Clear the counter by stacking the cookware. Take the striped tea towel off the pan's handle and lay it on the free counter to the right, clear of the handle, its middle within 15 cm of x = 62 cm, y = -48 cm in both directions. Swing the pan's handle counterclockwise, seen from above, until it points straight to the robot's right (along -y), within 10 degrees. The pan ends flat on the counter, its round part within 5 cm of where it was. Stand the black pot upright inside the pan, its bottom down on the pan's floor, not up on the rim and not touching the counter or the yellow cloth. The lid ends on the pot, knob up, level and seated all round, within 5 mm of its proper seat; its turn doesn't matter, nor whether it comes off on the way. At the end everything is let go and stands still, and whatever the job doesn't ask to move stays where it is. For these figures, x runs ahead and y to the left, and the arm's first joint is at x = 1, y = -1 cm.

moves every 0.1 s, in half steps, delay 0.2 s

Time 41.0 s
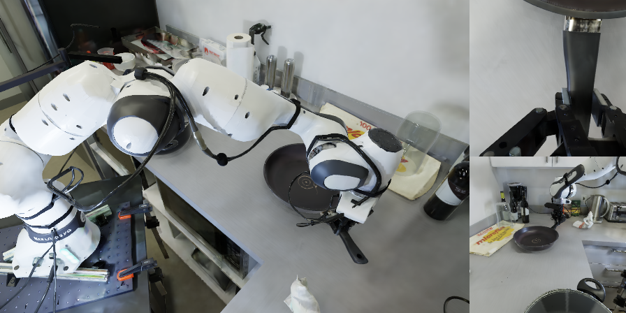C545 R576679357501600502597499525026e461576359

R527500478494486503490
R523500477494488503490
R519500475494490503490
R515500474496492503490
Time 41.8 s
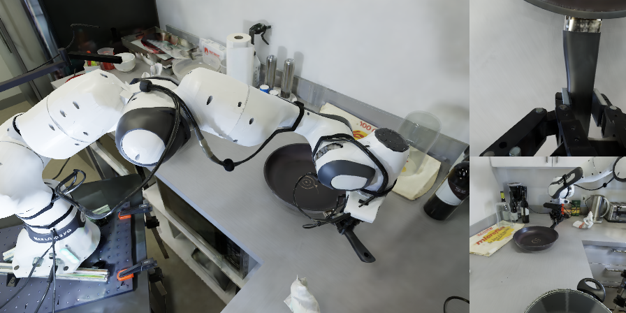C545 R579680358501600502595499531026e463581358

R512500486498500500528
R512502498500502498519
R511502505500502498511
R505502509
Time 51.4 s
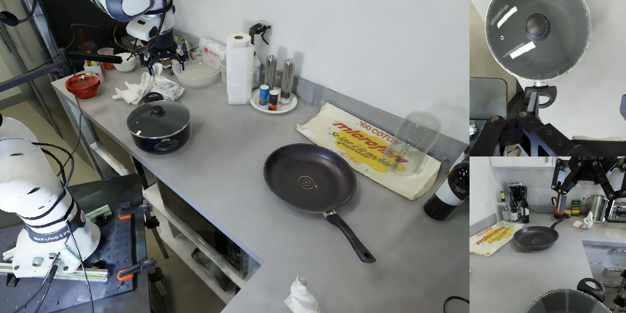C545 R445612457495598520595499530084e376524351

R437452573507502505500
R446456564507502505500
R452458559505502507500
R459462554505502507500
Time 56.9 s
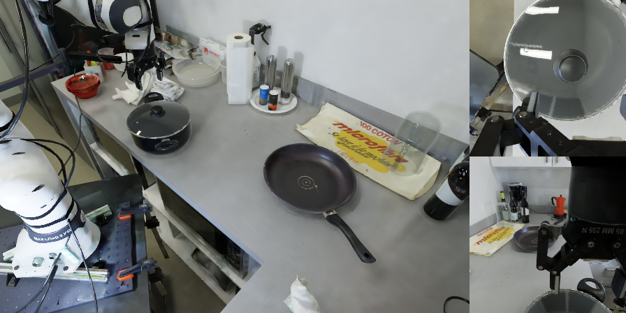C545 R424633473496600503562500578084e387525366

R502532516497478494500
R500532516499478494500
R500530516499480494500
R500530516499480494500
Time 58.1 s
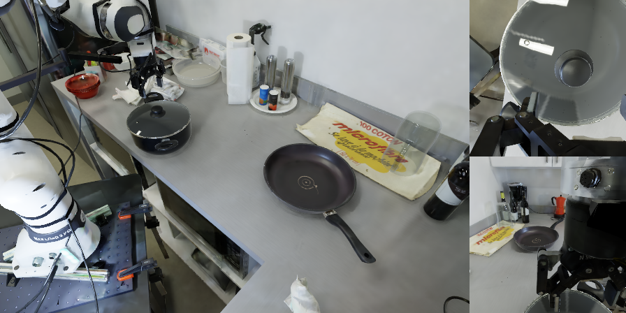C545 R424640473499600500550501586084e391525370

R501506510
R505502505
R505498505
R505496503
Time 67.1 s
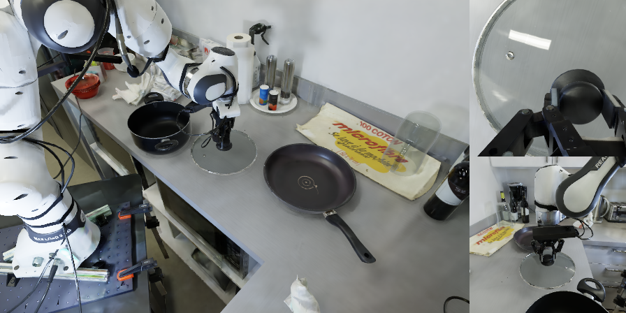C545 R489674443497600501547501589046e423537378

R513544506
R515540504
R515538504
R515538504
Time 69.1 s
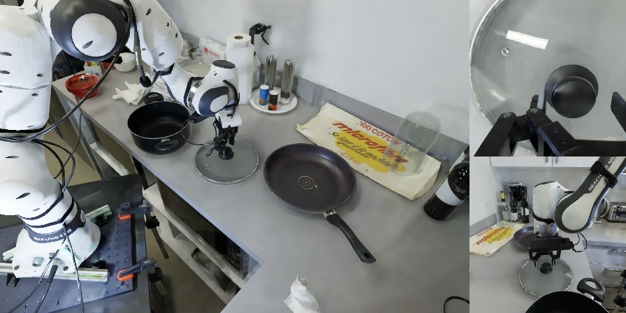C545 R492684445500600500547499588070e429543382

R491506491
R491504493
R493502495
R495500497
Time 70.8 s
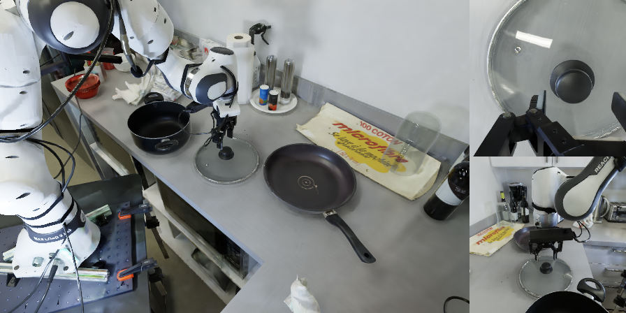C545 R490672445500600498548501588070e422537379

R397450496
R395458496
R395460496
R395466498
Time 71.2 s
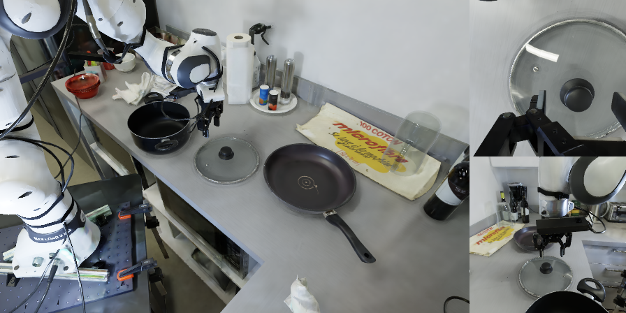C545 R477662446500600499546501589070e411531373

R395470498
R395474498
R395480498504502499493
R395484498504502499493
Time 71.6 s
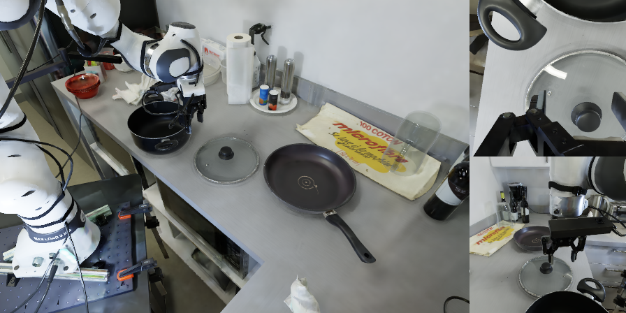C545 R462658446499600498546502589070e401527370

R395486500504504497495
R397488502
R398488504
R400490504
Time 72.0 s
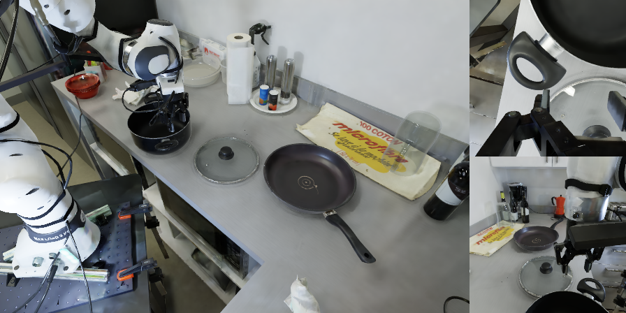C545 R447656447499600498546502589063e393525366

R402490503506502497493
R402490505506502497493
R408490507506502497494
R432492505506504499500
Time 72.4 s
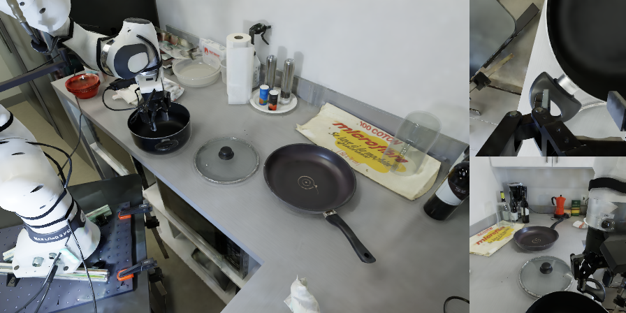C545 R431656447499600498546503589059e386524362

R444492504506504499500
R452494505506504499500
R456494506
R459494508
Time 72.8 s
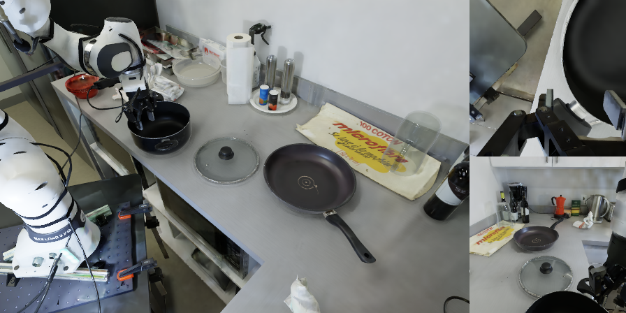C545 R421655447499600498546502589056e380524359

R465494507
R469494506
R473494506
R475494507
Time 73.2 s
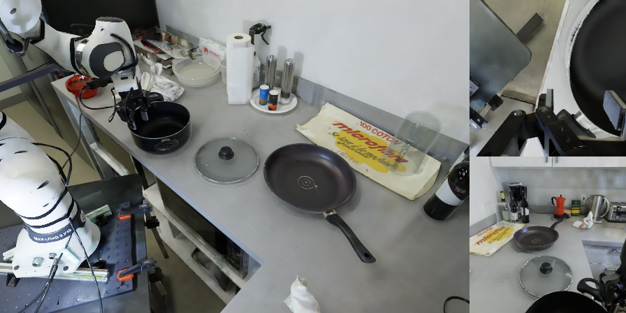C545 R415655447500600498546502589056e378524357

R475496507
R475496507
R481496507
R487496506
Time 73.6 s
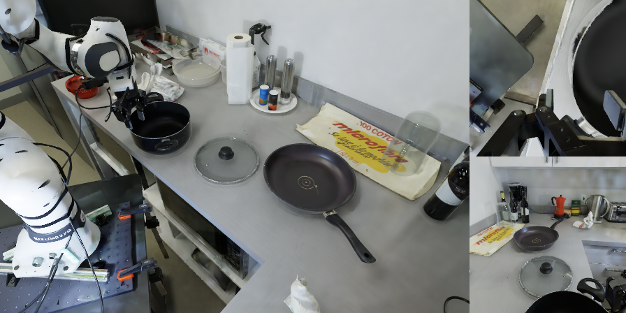C545 R412655448500600498546502589056e377524356

R491494505
R493496505
R495496505
R497498505
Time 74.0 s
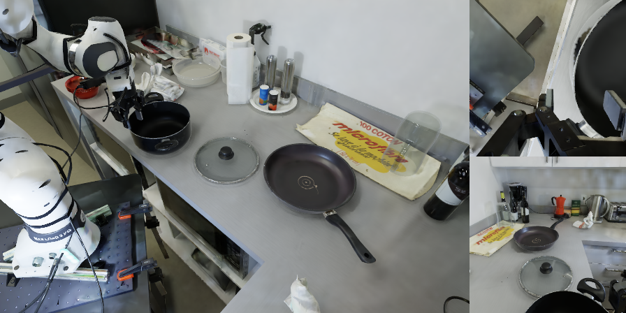C545 R411655448500600499547501588056e376524356

R499498504
hold
hold
hold
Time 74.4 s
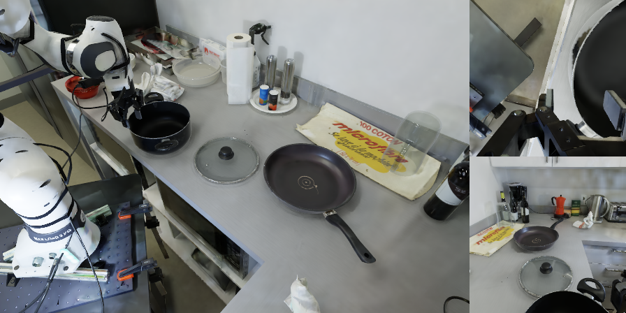C545 R410654448500600500547500588056e376524355

hold
R500532502
R500562502
R498560500
R502578500496498501488
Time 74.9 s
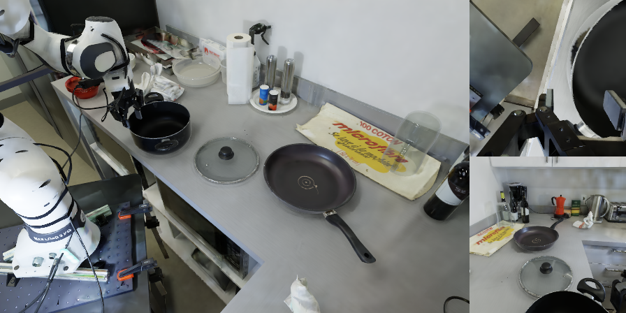C545 R410655448500600501548499588056e376524356

R506588503496498501488
R509572505496498501490
R507564505496498503495
R507556507496498503495
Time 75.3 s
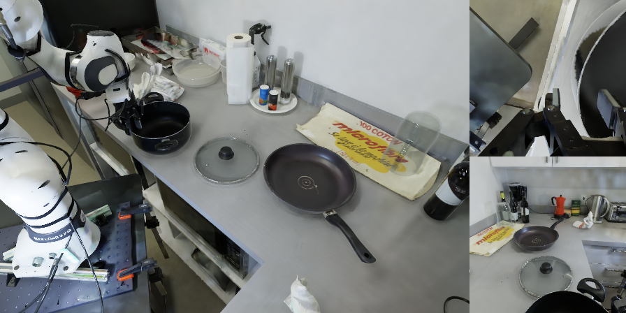C545 R409665448501600501548498588044e380524361

R509544509498498500494
R507538509
R507532507
R507528507
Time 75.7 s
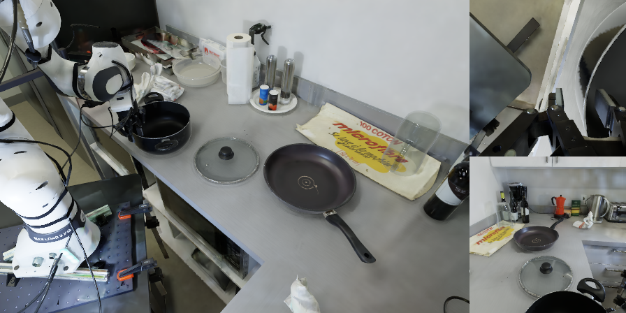C545 R409672448501600501547499588038e386525367

R507520507
R507516507
R509510507
R509508507
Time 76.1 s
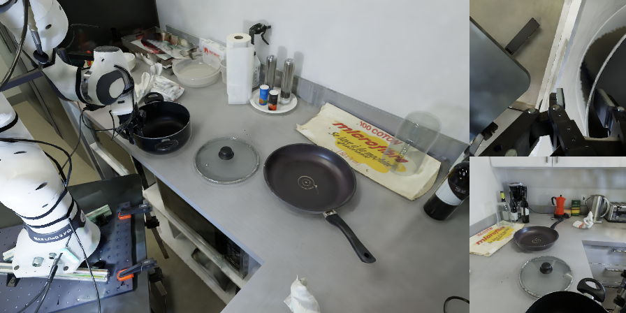C545 R409675448501600501548499588037e389525370

R509508507
R509508507
R507508507498500502463
R505506507498500502463
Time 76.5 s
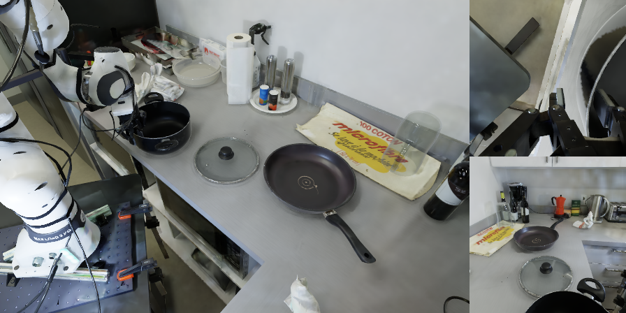C545 R409675448501600501547499588037e389526370

R501504506498500502466
R501502504498500500475
R498500500498500500484
R498498498498500500493
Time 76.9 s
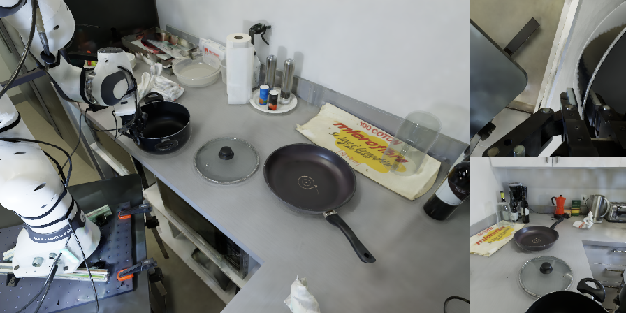C545 R410676449500600500547500588011e391526372

R499498496
R499498496
R499498496
R499498496
R499498496
R499498496
hold
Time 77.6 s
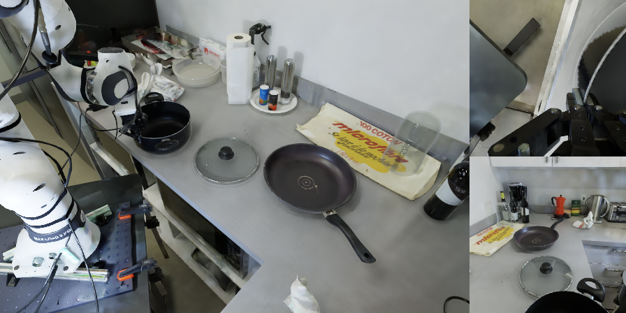C545 R410676449500600500547500588004e392526372

R500478498502500500496
R500458500
R500438500506498497496
R504422501507498495496
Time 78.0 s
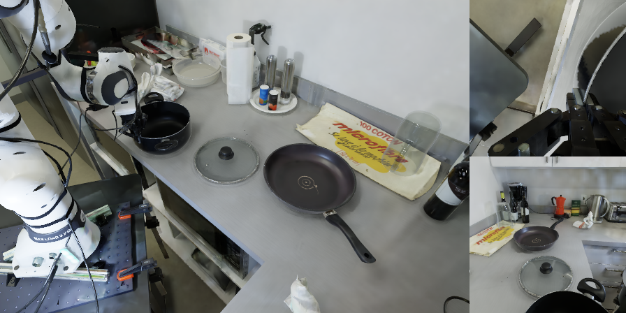C545 R410676449499600499548501588004e391526372

R504412501509496493496
R504408501511496490496
R507424507513496490496
R511440509513496490496
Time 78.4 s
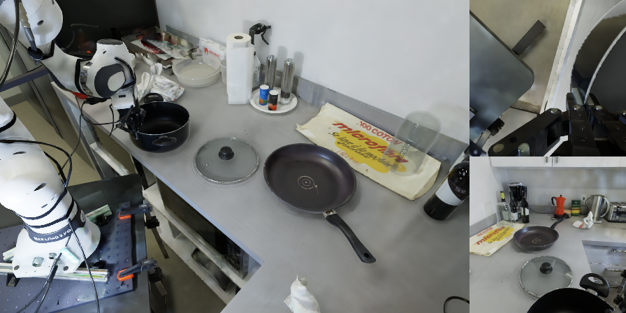C545 R409669448498600498549503587004e386525367

R511458507511496492496
R511468507511496494496
R509472509511496494496
R510472511511496494496
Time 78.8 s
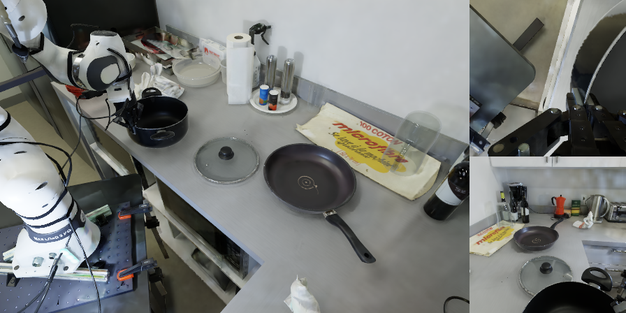C545 R409664447500600499549502587004e380524362

R512474513511498494496
R510480511509498495496
R507488507506498497496
R502498502
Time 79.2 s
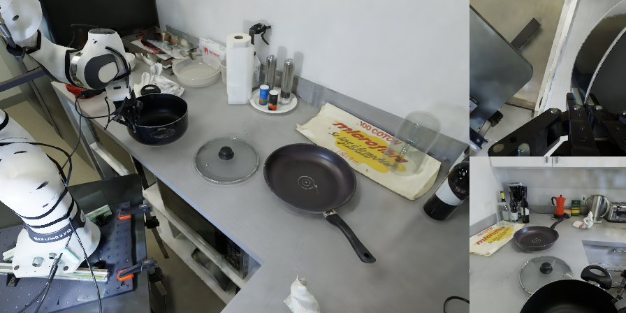C545 R409662448501600501547499588004e379524360

R500504502
R500506502
R500506502
R501504504
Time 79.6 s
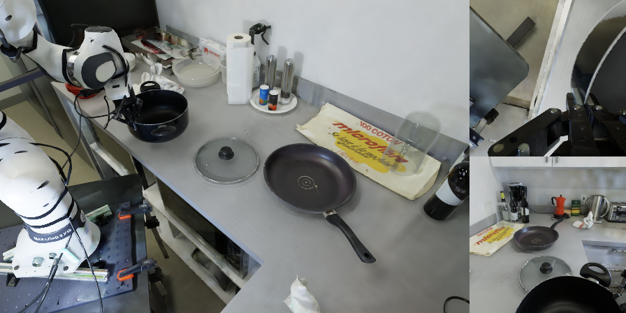C545 R410660448502600503547496588004e377524358

R499504504
R499504504
R514472498
R529440492
R554434481
R573436470
R576450463
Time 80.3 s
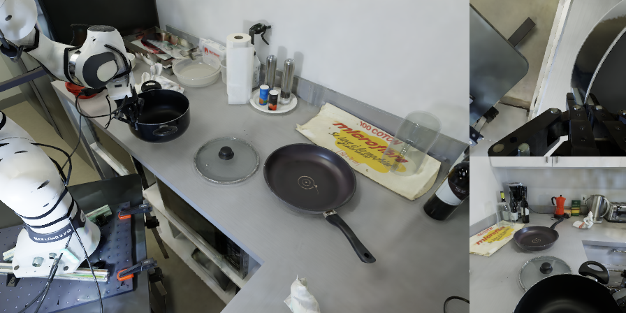C545 R412658448501600504547496588004e377524357

R581468457
R584480452
R586488452
R590492449
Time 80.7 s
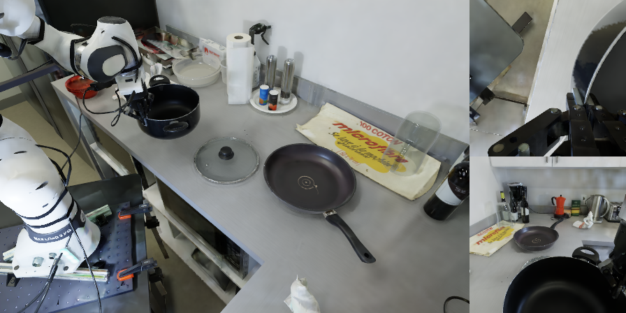C545 R423652444501600505547495588004e375524353

R592494449494500497496
R588494452494500497496
R589496454494500499496
R591498457
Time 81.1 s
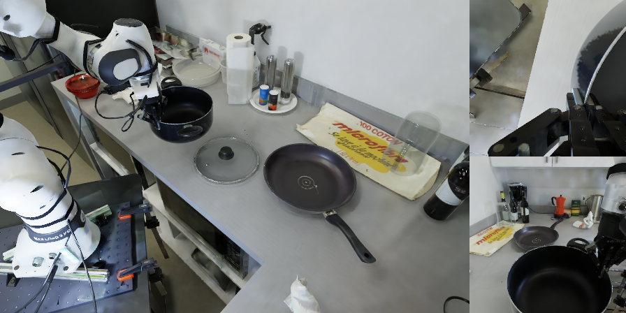C545 R436652438501600506547494588004e377524353

R592498461
R596498463
R598498464
R596498467
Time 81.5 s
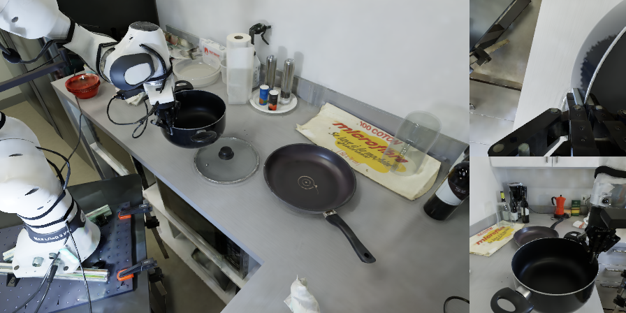C545 R448651431502600505548494588004e380523353

R596500465
R598500464
R596500465
R598500464
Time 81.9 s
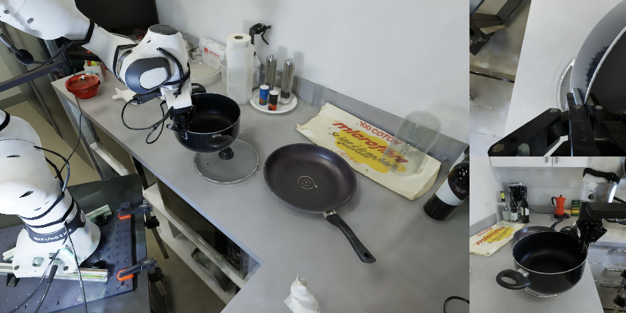C545 R461651426502600505548494588004e385523355

R598502462
R596502463
R596502463
R598502462494498501496
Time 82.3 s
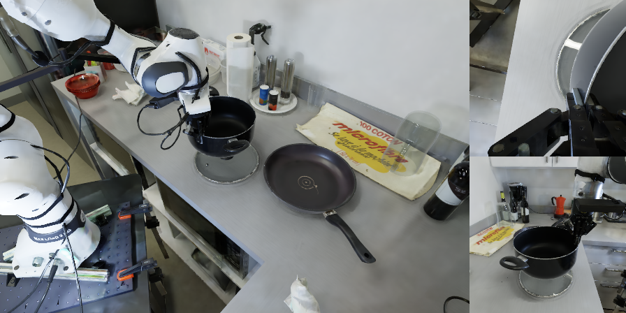C545 R473651421502600506548494588004e390524357

R594500463494498501496
R596500461494498503496
R596502461494498503496
R592502461495498505496
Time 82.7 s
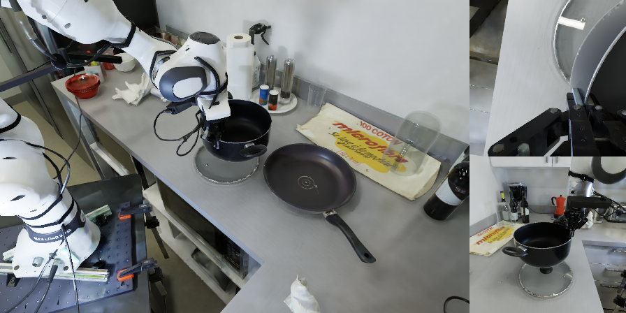C545 R488651415503600506548493588004e398525360

R593502459495498505496
R593502459493498505496
R590502461495498505496
R592502461495500505496
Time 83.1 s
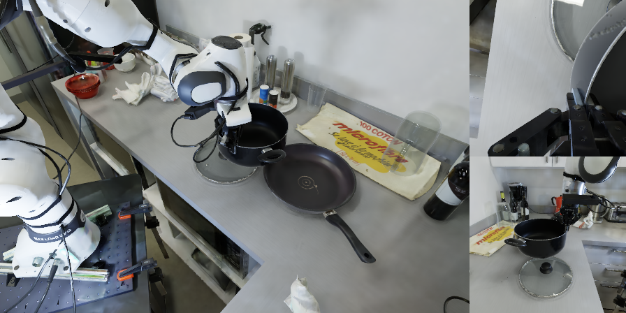C545 R501652409504600506547493588004e406526361

R592502461495500505496
R590502461495500507496
R592502461495498507496
R592504461495498507496
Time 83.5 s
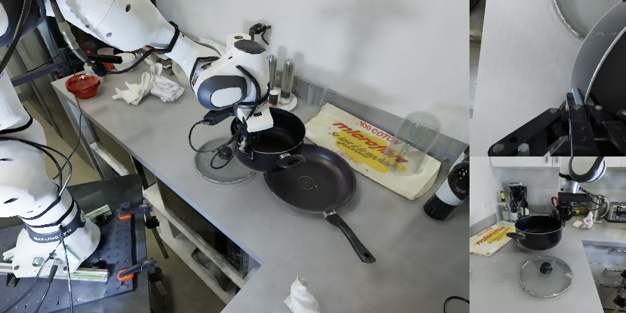C545 R514652404504600505547493588004e413529363

R590504463497500506496
R590504465497500506496
R592504465497500506496
R588504468499500506496
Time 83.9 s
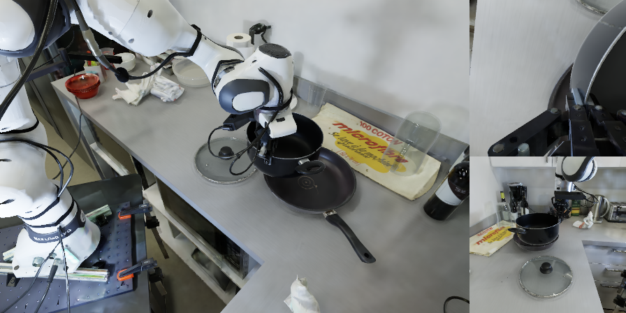C545 R527651398505600504547494588004e422533364

R590512467499500508496
R590522465499500508496
R585526470501500508496
R564552479501502508496
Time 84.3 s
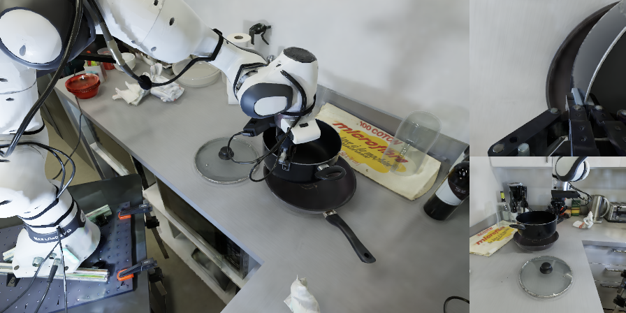C545 R540652392505600503547495588004e430538365

R541572490501502508496
R524582497501500508496
R514572502501500506496
R512560502
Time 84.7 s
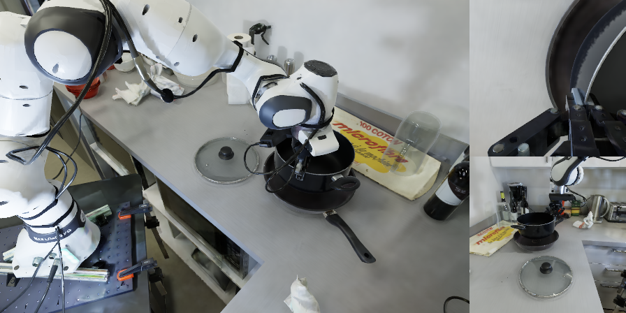C545 R548658388504600503547496588004e438544365

R510546503
R508538503
R506532503
R505524503
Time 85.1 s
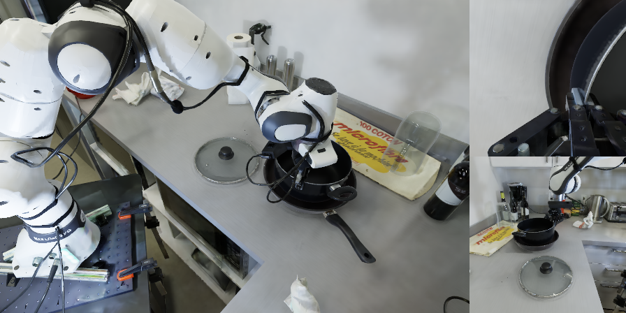C545 R549668388503600502546497589004e442549366

R505520503
R503520504
R503520504
R503522504
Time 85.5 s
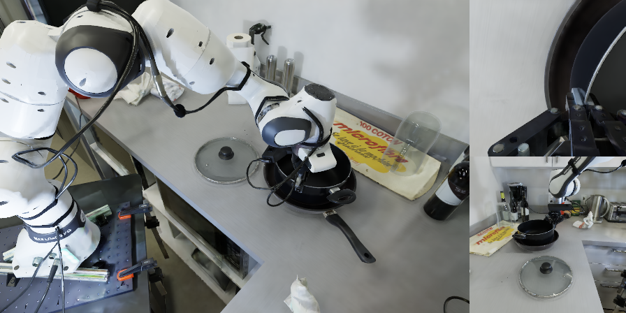C545 R550671388503600502546497589004e444550367

R502524502
R502520502
R500516502
R500516502
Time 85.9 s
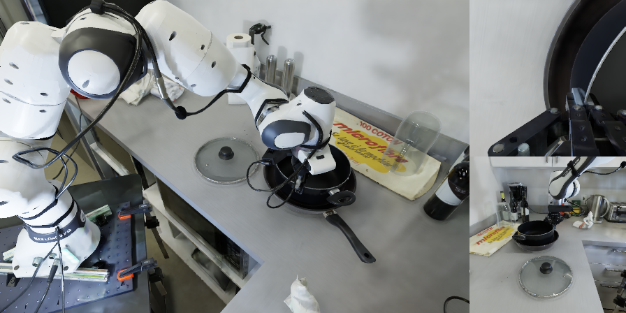C545 R550673388503600502546497589004e445551367

R498516502
R498516502
R498516500
R498514500503502504531
R498512500503500504531
R496508503501500504530
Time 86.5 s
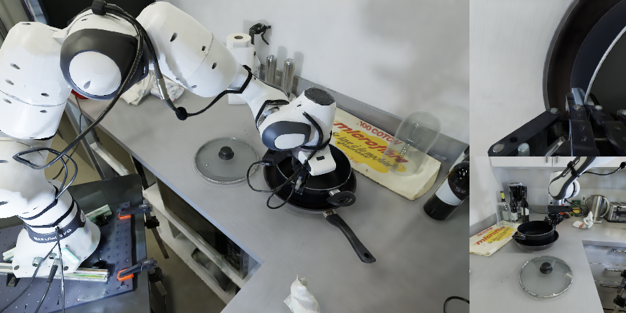C545 R550673388503600503547496588004e445551367

R492510501501500504521
R488514498499500504512
R487514496
R489508495
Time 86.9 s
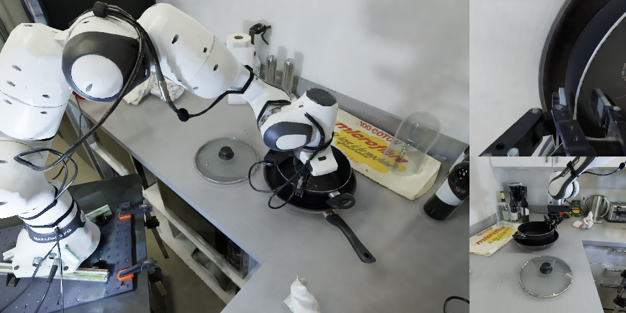C545 R551674389503600504547495588034e446552366

R494502497
R495498497
R497496496
R498496498
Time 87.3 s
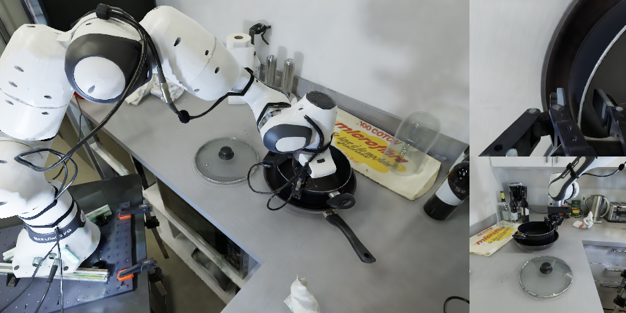C545 R550675388502600504547496588035e446553367

R498496498
R498496498
R498496498
R498496498
R498496498
R498496498
R498496498
R498498498
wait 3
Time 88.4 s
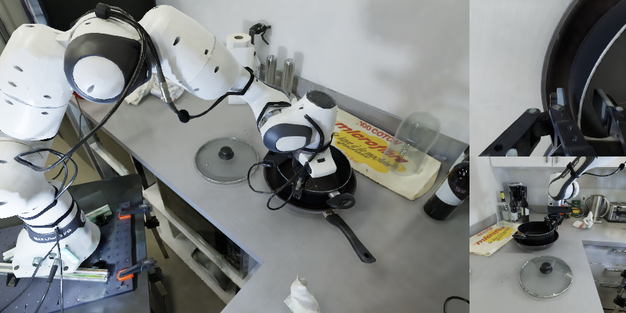C545 R550675388502600504547496588035e446553366

hold
R498464498
R498428498
R489390508
R480368517
R461398538498502500517
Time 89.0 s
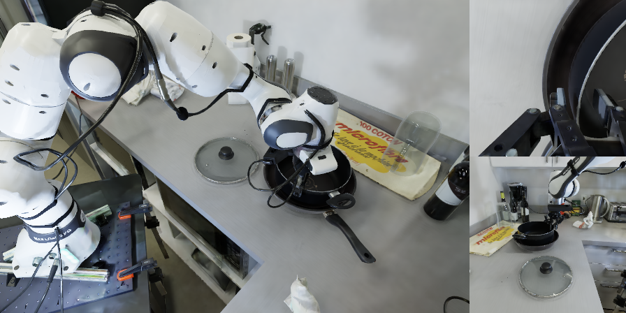C545 R550670388502600503547496588035e444550366

R441438555498502500517
R428478566496502503515
R421502569496502503519
R423508569496502503514
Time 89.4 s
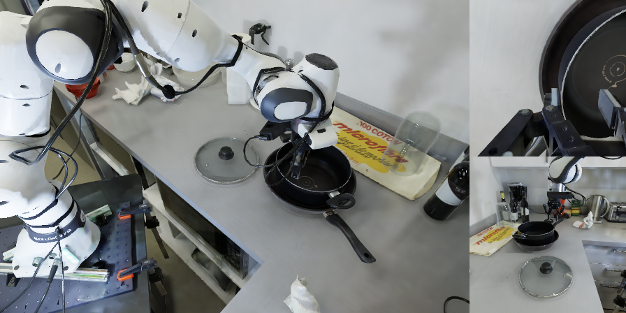C545 R546654393502600503547496588049e436543366

R424506567498502500511
R448502547
R450500547499502496513
R449502551499502496513
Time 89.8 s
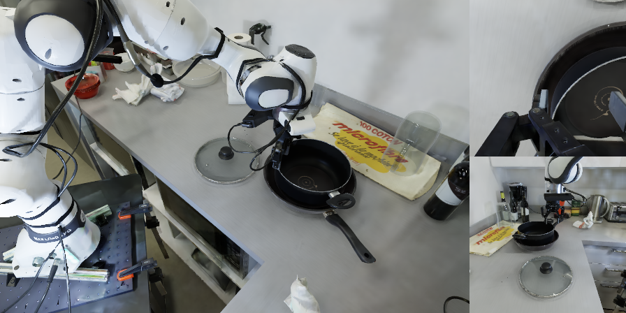C545 R534655404498600501546500589066e431540369

R440504561499502496514
R454504551501502494506
R453506553501502494509
R449508555501502496509
